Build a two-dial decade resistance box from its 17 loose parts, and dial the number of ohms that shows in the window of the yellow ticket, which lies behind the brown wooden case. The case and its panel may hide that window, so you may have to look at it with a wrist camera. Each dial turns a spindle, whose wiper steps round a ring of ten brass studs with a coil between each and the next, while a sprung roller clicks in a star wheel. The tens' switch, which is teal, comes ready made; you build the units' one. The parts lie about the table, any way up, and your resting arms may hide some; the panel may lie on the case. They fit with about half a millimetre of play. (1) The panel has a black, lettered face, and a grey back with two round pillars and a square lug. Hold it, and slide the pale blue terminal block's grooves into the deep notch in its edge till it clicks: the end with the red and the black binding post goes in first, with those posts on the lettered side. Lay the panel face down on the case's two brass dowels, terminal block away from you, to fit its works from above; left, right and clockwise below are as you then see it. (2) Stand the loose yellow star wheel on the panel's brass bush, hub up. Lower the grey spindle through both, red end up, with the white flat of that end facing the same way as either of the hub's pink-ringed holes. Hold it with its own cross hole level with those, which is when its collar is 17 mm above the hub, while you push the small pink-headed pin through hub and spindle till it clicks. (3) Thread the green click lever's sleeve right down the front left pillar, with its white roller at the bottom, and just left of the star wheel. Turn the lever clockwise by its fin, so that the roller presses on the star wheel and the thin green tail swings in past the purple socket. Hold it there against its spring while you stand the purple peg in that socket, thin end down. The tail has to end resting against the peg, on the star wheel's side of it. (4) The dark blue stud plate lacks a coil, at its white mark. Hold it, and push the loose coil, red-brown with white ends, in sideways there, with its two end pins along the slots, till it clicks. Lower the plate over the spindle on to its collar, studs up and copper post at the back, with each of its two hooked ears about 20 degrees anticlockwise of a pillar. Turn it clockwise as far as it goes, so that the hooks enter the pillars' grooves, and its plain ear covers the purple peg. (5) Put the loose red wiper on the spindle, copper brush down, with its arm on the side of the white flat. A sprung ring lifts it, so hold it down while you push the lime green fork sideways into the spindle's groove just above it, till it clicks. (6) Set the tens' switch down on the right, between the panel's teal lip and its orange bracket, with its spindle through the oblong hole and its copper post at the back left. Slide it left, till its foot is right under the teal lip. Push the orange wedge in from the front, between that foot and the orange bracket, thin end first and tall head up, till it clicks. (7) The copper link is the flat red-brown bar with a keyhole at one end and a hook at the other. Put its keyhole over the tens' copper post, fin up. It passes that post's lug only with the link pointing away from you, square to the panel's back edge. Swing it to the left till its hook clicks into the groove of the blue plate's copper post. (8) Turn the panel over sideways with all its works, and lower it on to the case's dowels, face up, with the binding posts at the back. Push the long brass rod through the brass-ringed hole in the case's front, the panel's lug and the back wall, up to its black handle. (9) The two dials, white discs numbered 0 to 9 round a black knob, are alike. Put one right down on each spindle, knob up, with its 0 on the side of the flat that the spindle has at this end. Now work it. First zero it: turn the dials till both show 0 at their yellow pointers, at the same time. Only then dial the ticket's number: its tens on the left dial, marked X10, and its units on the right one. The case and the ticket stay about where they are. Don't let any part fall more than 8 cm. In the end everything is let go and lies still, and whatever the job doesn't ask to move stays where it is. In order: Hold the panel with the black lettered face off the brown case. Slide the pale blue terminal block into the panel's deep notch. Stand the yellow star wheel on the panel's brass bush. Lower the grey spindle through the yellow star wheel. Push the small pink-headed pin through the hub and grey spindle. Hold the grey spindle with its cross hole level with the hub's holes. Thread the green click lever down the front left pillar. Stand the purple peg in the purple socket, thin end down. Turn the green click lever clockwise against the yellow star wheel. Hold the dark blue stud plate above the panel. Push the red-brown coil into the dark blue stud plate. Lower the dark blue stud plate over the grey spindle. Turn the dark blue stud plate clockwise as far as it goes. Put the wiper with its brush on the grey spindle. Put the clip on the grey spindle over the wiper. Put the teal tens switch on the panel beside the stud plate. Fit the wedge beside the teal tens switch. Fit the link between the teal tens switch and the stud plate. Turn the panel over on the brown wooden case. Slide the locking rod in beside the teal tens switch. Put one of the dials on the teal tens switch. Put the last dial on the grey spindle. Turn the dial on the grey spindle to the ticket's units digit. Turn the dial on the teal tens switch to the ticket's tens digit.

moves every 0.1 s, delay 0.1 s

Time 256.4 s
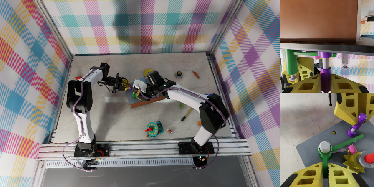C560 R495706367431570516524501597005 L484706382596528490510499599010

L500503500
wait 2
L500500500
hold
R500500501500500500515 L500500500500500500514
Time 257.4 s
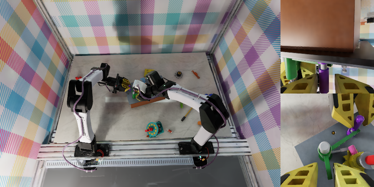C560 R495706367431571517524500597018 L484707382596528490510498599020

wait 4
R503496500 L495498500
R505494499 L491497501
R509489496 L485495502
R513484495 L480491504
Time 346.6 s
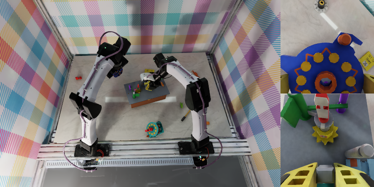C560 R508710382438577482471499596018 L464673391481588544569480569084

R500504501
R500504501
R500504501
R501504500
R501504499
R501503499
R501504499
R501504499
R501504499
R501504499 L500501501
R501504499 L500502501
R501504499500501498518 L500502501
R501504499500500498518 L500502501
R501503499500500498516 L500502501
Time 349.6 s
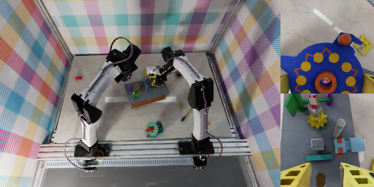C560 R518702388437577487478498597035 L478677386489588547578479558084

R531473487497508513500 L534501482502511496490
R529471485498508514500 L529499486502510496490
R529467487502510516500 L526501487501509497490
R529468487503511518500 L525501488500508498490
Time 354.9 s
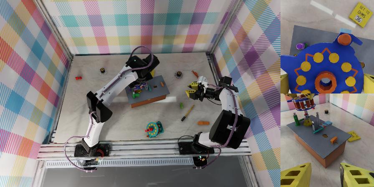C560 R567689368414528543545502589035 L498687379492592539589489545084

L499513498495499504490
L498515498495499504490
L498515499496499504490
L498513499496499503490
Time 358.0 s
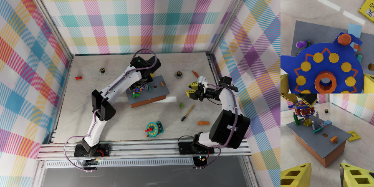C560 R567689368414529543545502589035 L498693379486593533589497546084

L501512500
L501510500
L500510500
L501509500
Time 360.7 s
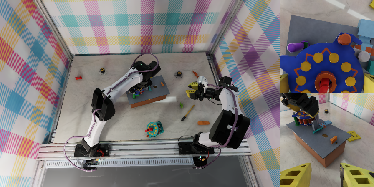C560 R567689368414529543545502589035 L497703379483594530588501547084

hold
hold
L500500500500504499509
L500500500500508499500
L500500501500511499500
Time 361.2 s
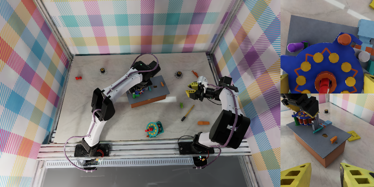C560 R567689368414529543545502589035 L497703379483594530588501547084

L500500501500514499500
L500500501500515499500
L500500501500515499500
L501500501500516500500
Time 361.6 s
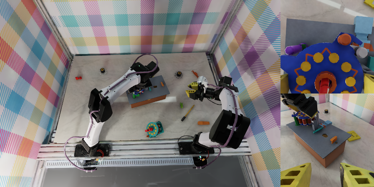C560 R567689368414529543545502589035 L497703379487594533593500537084

L501500501499516500500
L501500501499516500500
L501500501499516499500
L501500501500515499500
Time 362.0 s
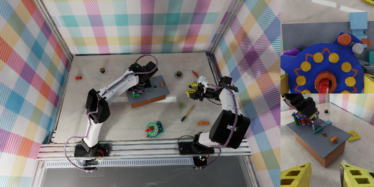C560 R567689368414529543545502589035 L497703379491594534597500526084

L501500501500513499500
L501500501500510500500
L501500501500508500500
L501500500500506500500
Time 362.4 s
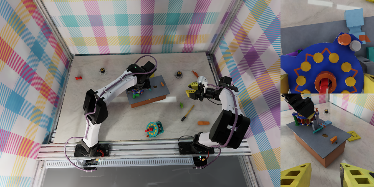C560 R567689368414529543545502589035 L497703379494594534598500517084

L501500501500505499500
L501500501500505499500
L501500501500504499500
L501500501500503500500
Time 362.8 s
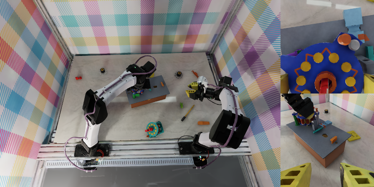C560 R567689368414529543545502589035 L497703379495594534599500515084

L500500501500503500500
hold
R496502502496500500500 L501500501500502500500
R493503503492499500500 L501500500500500499500
R489505506487498498500 L501500501500500499514
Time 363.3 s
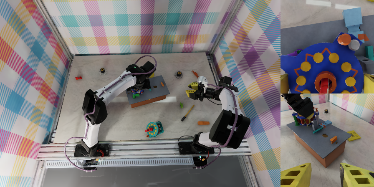C560 R567689368414530542545504589035 L497703379495594534599499515084

R486506509483497496500 L501500501500500500513
R482509509478498494500 L500498500500499500508
R481511508474499492500 L500496500
R479513507471501490496 L500492499
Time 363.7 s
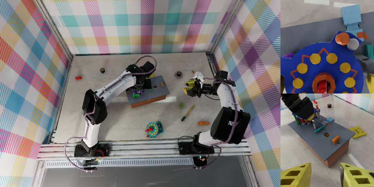C560 R562689372414538535542512590035 L497704379497594533599499513096

R479514507470503489500 L501488497
R479515506470505487500 L502482495
R479515505471506486500 L501477492
R478514505472508484500 L500473489
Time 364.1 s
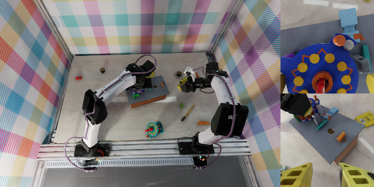C560 R555690376419554523543528586032 L498701379498594534599497513096

R478514505473510483500 L498472485500498502500
R477513505474512481500 L497472485500497502495
R477513505476513479500 L493473486500497503495
R475512505479515478500 L486476496501495502495
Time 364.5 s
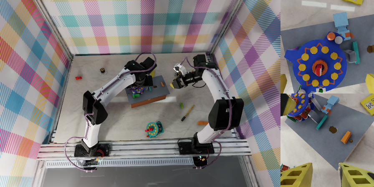C560 R545692379429569513552538577032 L499693378500594535599495512094

R475512504481517477500 L480480505502494501495
R474510504484520477500 L476485512503493501495
R473508505487522476500 L474485517505493500495
R472506503491523476500 L470483524507493499495
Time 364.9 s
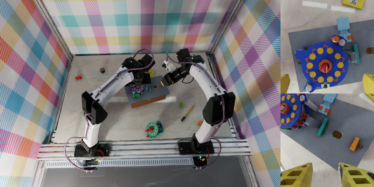C560 R533693381445583508566537565032 L496690379499593536599495515087

R472505503494524477500 L468482527509495498495
R485506502496521481500 L476482522509496498495
R489505502499520484500 L476483524511497498495
R489504501501520485500 L478482527513498497495
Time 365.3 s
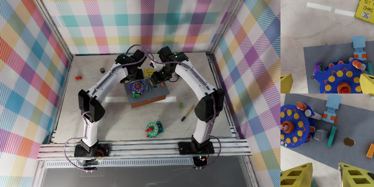C560 R521692381461592511581528552032 L486691387497593537598495521080

R483501502503520485500 L473484533514497497495
R485502502503515488500 L478481527512497497495
R486502501504515489500 L479483528513497497495
R488501501505516489500 L479486528514498497495
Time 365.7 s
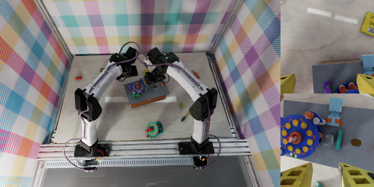C560 R513691379473595517589519541032 L478693397496590543597493524072

R483497501508517489500 L474490532514498497495
R486499500507513491500 L480485526513498497495
R489500500507513492500 L480483527515499497495
R492500501507514492500 L481485527515499497495
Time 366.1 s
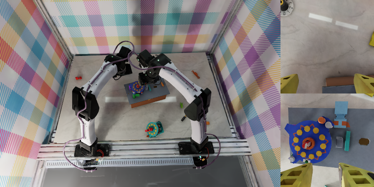C560 R507689378479595523593513533032 L470697403494588547596492526065

R487497501509515493500 L475489529516499497495
R490499501508511494500 L481484525514499497495
R492500500507510494500 L478482524515499498495
R495500502508511494500 L478480525516499498495
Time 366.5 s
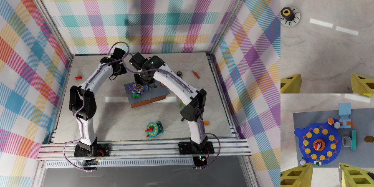C560 R502688376484594529596509525032 L462702409493585552596492527058

R491498502509511495500 L472485526517499498495
R493500501507509495500 L477482521515499498495
R494502503507508495500 L475480521516499499495
R497504505507508495500 L476477522517499499495
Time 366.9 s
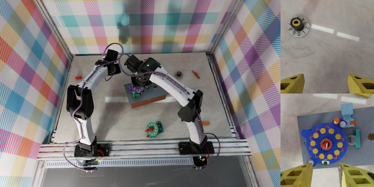C560 R498686375487593534598507519032 L452707414491582556596492528051

R495505505508508495500 L470480522518499500495
R495504504507506496500 L476477519516498500495
R498506507506505497500 L473477517516498501495
R501508510506505497500 L473475517518499501500
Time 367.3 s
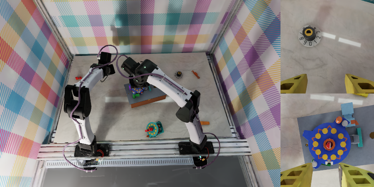C560 R497687374489593536599505515032 L442711418488578561595492529044

R503511512505504496500 L465479516518498502500
R503511512505504496500 L472476515516498501500
R501508512506504497500 L471473515517498502500
R500507511506503498500 L472472513518499503500
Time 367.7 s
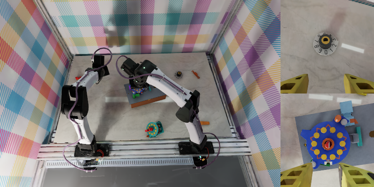C560 R497688374491593536599504514032 L431714419484574565595493531042

R500507510505503498500 L465477510518498504500
R500505510505503498500 L471474510517498503500
R499503510506503498500 L470470509518498504500
R500503509505503498500 L470468508519499505500
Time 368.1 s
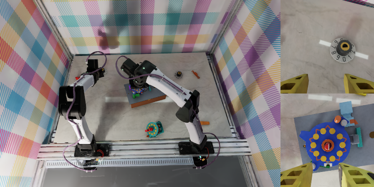C560 R497689375492592538599503513032 L420718419479569569594496533042

R501504507504502498500 L464471505519498507500
R501504504 L471469506517498505500
R500503502 L471467505517498506500
L471466503518498507500
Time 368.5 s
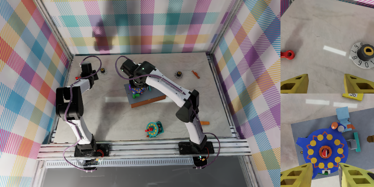C560 R498690377494591541599501511032 L410721416474564572593499535042

L463469498518497509500
L470469500517497507500
L471468500517497508500
L471468500518498509500
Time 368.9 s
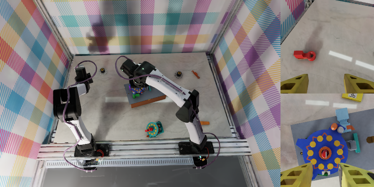C560 R498690377494591542599501511032 L398723412466558574592503539042

L469471498518497509500
L468477501517497509500
L474480508516498508500
L482485511514500507500
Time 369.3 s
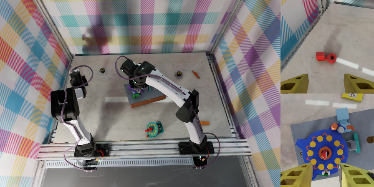C560 R498690377495591542599501511032 L389723409460551576590507543042

L489495513510500504500
L494500512508501502500
L497498513508501502500
L497494513508501501500
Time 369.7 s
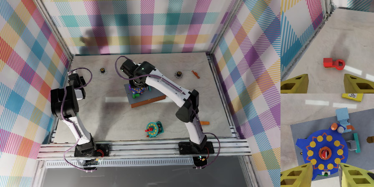C560 R498690377495591542599501511032 L386726410458546578590509543042

L497490512508500501500
L497490512508500501500
L497490513508500501500
L497492514507500501500
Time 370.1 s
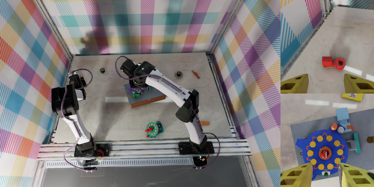C560 R498690377495591542599501511032 L385729411458546578590509543042

L496490514507500501500
L496486514508500501500
L496481514509500501500
L497479514509500501500
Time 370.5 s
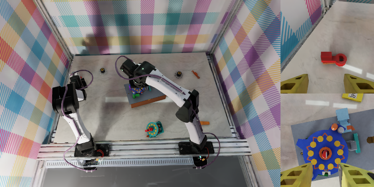C560 R497690377494591542599501511032 L385732410458547578590509543042

L497479514509500501500
L497480513508500501500
L497480513508500501500
L498483511507500501500
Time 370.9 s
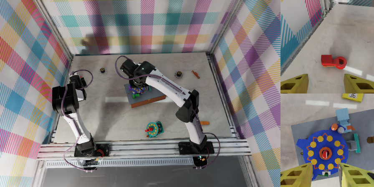C560 R497690377494591542599501511032 L385730412458545579590509543042

L499489507505500500500
L500496503
hold
hold
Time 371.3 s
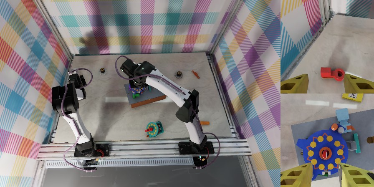C560 R497690377494591542599501511032 L384726414458540581590508543042

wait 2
R499505500499499500492 L498507502500500499495
R498510502499499500492 L497513504501501499495
R498514503 L495518505501501498495
R498518505 L494517504
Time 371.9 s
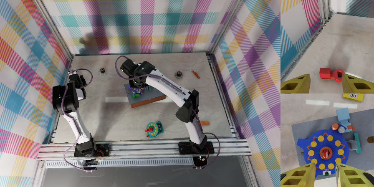C560 R497691377494591541599501511025 L384730415459541581590507542036

R498519506 L495511505
R497515507 L497504506503501499500
R497512508 L498501507503501499500
R497510508 L497501507
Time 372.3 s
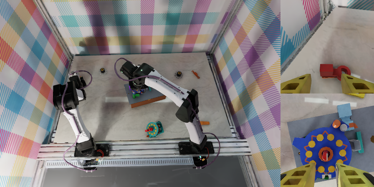C560 R497695377495591540599500512025 L382734416460541582591505542035

R498512508 L496502508
R499511508 L497502506
R499511507501499501491 L498503505
R499511507501499501491 L498503504
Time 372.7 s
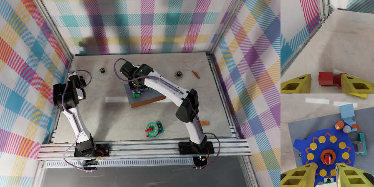C560 R496696377494591540599501512023 L381734419460540583591505542035

R500510507501499500495 L498503502
R500506507 L499503500
R500504507 L499503499
R501504506 L500503499
